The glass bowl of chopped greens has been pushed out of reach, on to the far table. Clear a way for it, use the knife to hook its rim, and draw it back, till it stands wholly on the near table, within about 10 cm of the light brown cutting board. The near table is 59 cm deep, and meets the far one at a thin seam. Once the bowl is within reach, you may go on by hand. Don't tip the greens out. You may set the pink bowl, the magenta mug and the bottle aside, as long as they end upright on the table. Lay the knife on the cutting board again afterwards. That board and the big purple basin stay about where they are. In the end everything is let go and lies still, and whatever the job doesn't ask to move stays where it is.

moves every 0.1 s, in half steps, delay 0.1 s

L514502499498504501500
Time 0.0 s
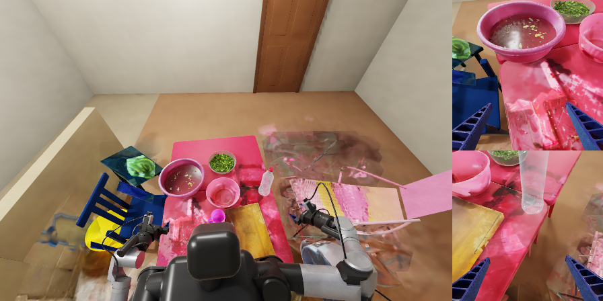C549 R602764359452559564581501559104e608681266 L398761342514555582599500483103e390738223

L529506498498508501500
L568512496497520502500
L596518494494530505500
L619520491491536505500
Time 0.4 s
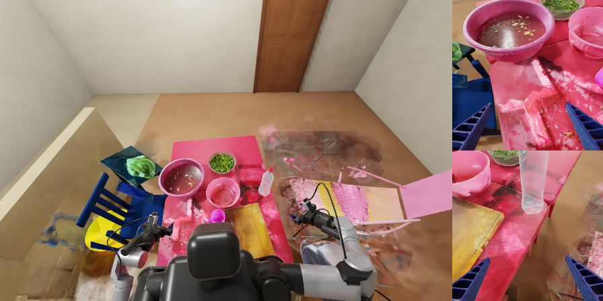C549 R602764359452559564581501559104e608681266 L410764341523558578596501471103e389739227

L628522492491538505500
L631526500492538506500
L629528504492536506500
L628532512492534503500
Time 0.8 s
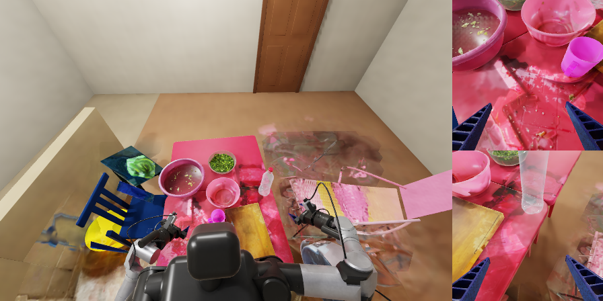C549 R602764359452559564581501559104e608681266 L436769341539564566585502447103e388743239

L626536519492532503500
L621538526492530503500
L618538528492528503500
L597534524495524504500
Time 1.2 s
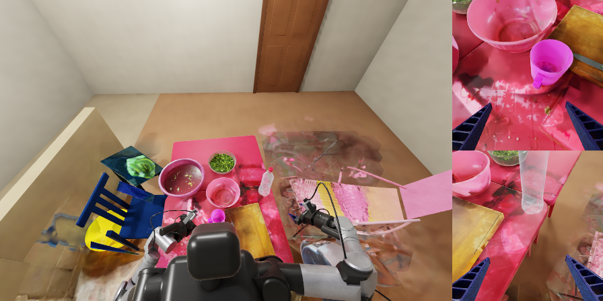C549 R602764359452559564581501559104e608681266 L460777345550569553572501431103e393749258

L580528519495520504500
L551520514497512502500
L533512510498508501500
L514506505
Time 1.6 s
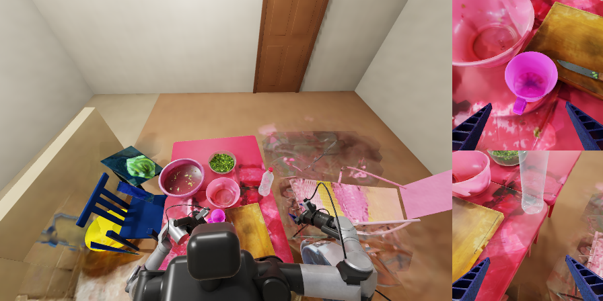C549 R602764359452559564581501559104e608681266 L472781348554571546565500424103e398751268

L505500504
hold
hold
L508510504
L515520509
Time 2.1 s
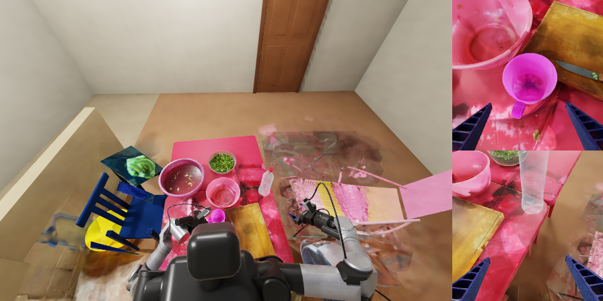C549 R602764359452559564581501559104e608681266 L473782349554571546564500423103e400752270

L529538518
L539550528
L543556530
L539554531
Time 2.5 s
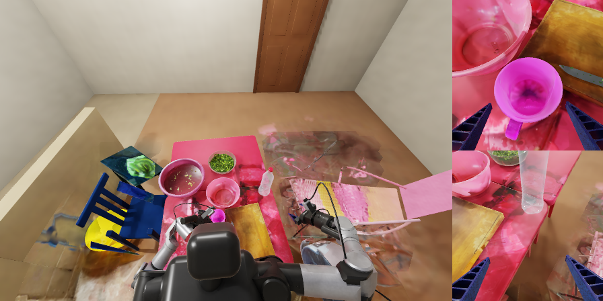C549 R602764359452559564581501559104e608681266 L480791354554570546564500423103e405754272

L528540524
L519526515
L509510508500500500469
L502504503500500500469
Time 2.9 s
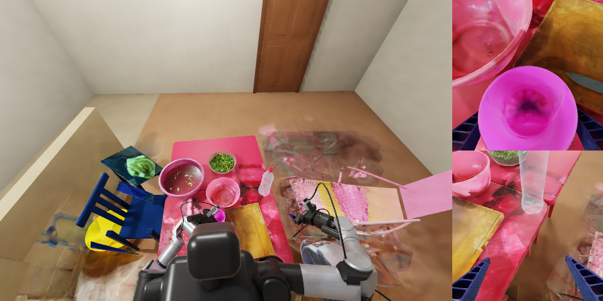C549 R602764359452559564581501559104e608681266 L484797357554571545564500423092e410755274

L498500501500500500480
L500500500500500500482
L500500500500500500482
L500500500500500500482
L496492501
L493484500
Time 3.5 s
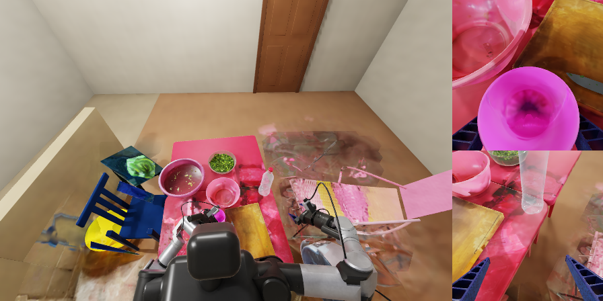C549 R602764359452559564581501559104e608681266 L484797357554571545564500423091e409754274

L487470503
L484460502e477488513
L485466504e479488511
L491476502
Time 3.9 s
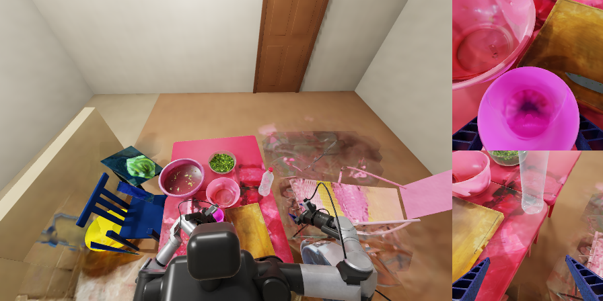C549 R602764359452559564581501559104e608681266 L481791357554571545564500423091e407753276

L497490500
L498494501
hold
hold
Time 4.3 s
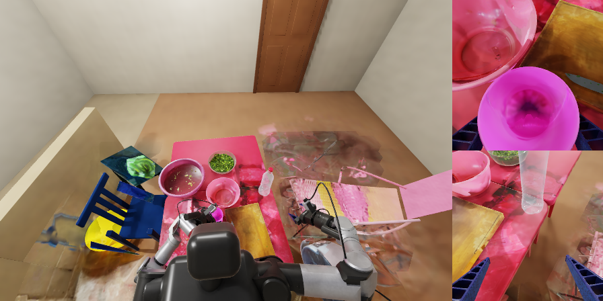C549 R602764359452559564581501559104e608681266 L480789357554571545564500423091e405753276

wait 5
L487500503500498500490
L474500505500494500490
L442502510500486500490
L417502513500480500490
L393502519500476500490
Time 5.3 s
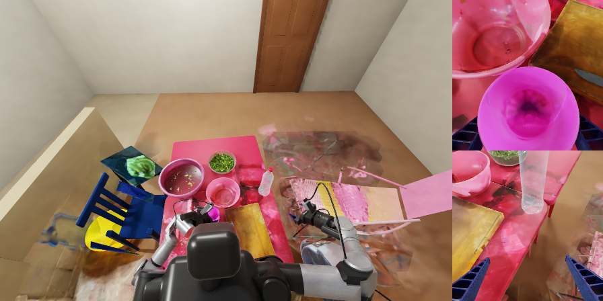C549 R602764359452559564581501559104e608681266 L470789359550571550571500429091e402752273

L386500519500474500490
L381502519500472500490
L381500519500472500490
L381502519500472500490
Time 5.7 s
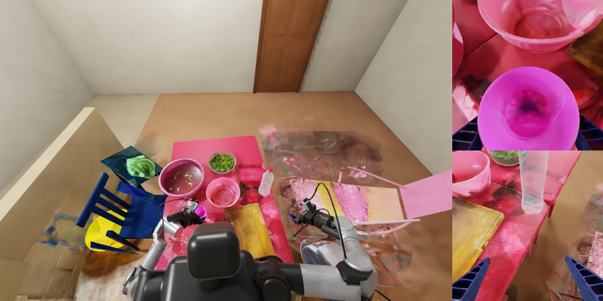C549 R602764359452559564581501559104e608681266 L446789363540571558583500444091e394749266

L379502520500472500490
L378504518500472500490
L377502521500470500490
L387506517500474500490
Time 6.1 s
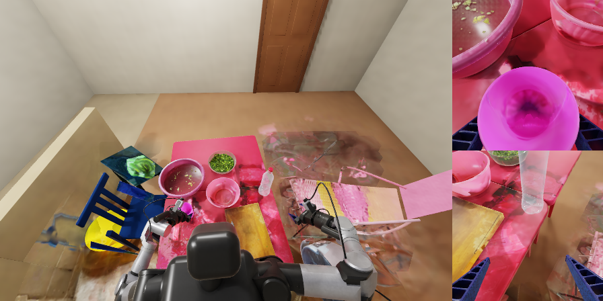C549 R602764359452559564581501559104e608681266 L422789368527571565592500461091e389746261

L395510515500478500490
L413522509498484501490
L429528507498488501490
L456532501500494500490
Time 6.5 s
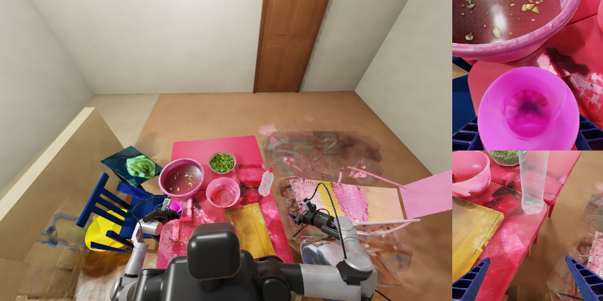C549 R602764359452559564581501559104e608681266 L404792371519571568596500472091e387745260

L472532499
L488526497
L498518497
L502510499500500500514
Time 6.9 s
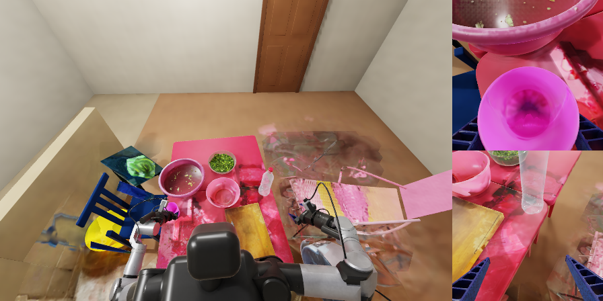C549 R602764359452559564581501559104e608681266 L401796371519570569596500473091e386745259

L500506497498500501514
L499504498498500501511
L500504497
hold
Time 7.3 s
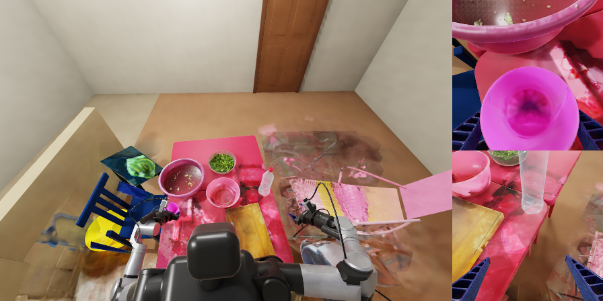C549 R602764359452559564581501559104e608681266 L401796371518571568596500474102e387745259

hold
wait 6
L498486491
L495472484
L490444467
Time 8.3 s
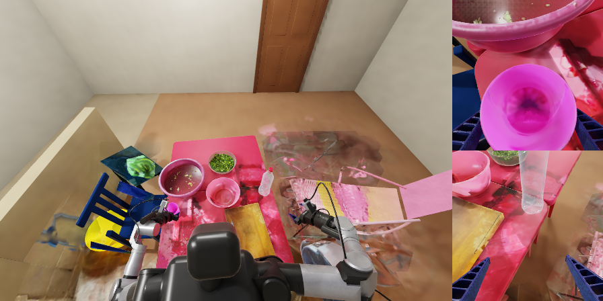C549 R602764359452559564581501559104e608681266 L401794369518571568596500473102e385744257

L489424456
L508424464498494497500
L530432477495490494500
L574446504490482490488
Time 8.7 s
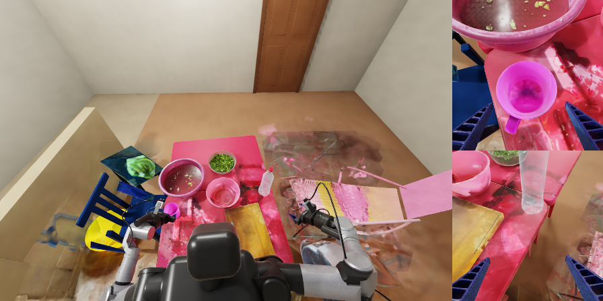C549 R602764359452559564581501559104e608681266 L402781361518573566597497478102e384742257

L606456527486474488488
L636464542483476485483
L633470544483474485490
L629480550482472486486
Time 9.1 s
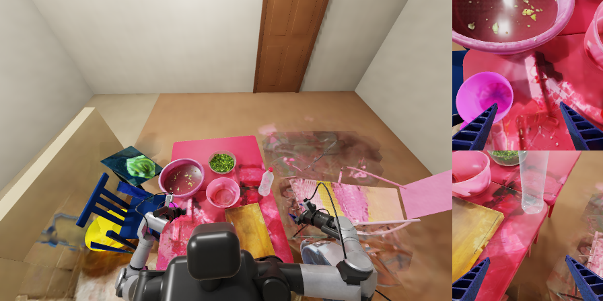C549 R602764359452559564581501559104e608681266 L424775367511580559599486501083e393745275

L629488552482474486491
L625496558482474486487
L618502558482474486491e581462599
L598504548484478489490e559456580
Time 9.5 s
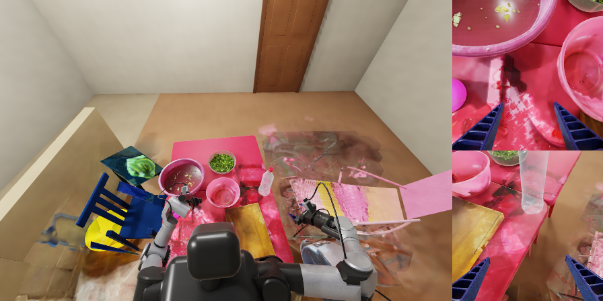C549 R602764359452559564581501559104e608681266 L449775378509586550594477524067e411743296

L579502543488482491494
L554502527492488493495
L533500517495492496500
L513498510e493478518
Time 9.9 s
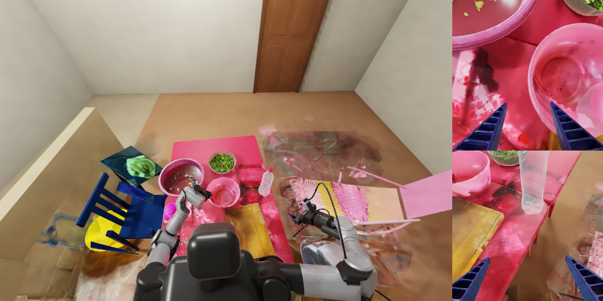C549 R602764359452559564581501559104e608681266 L461775384508589545591475534061e419737306

L506496505e484482512
L496496505
L504498502
L503498500
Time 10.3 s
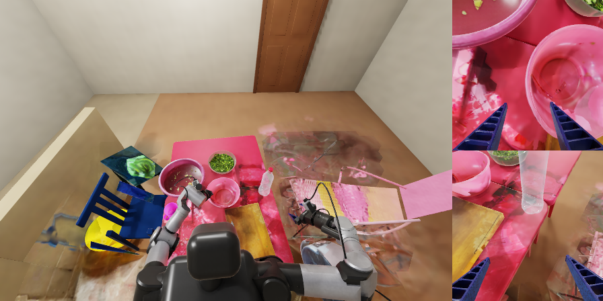C549 R602764359452559564581501559104e608681266 L462775384508589545590475535061e419735308

L503498500
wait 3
L501508504
L502518509
L501538517500500500490
L501552524500500500490e494492505
L498562524498500501486e495490506
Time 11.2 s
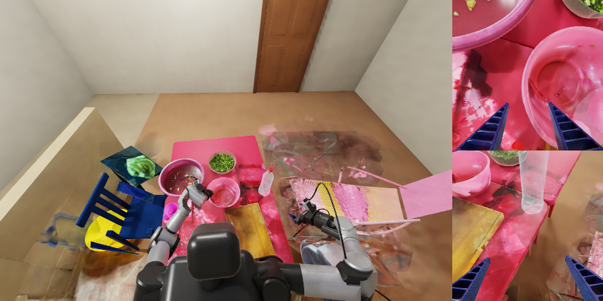C549 R602764359452559564581501559104e608681266 L463781388509589545590473534052e420735308

L495558526500500503491
L499544518498500501492
L500532513
L499514508498500501460
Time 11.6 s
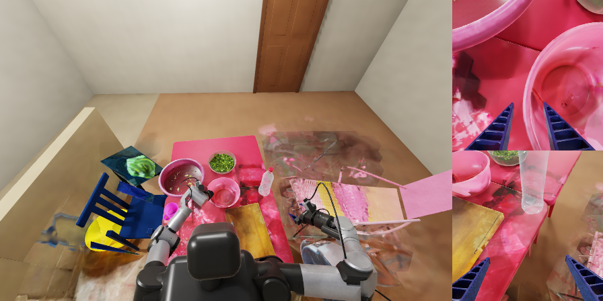C549 R602764359452559564581501559104e608681266 L463790392509589545590474534041e420735309

L498506501498500501460
L498498501500500500473
L499500498500500500490
L497502500501500502490
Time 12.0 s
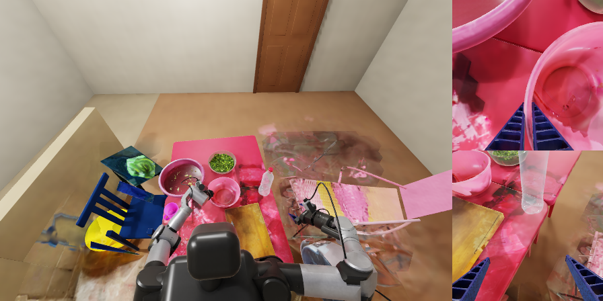C549 R602764359452559564581501559104e608681266 L463791392509589545590474534011e421734309

L496502498501500502490
L493492498
L492478499
L490456500e481478515
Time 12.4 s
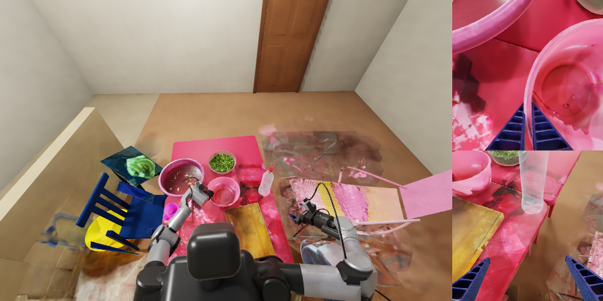C549 R602764359452559564581501559104e608681266 L462790392508589544590475535010e420733309

L495436504e479470519
L496442508
L501460504
L500480503
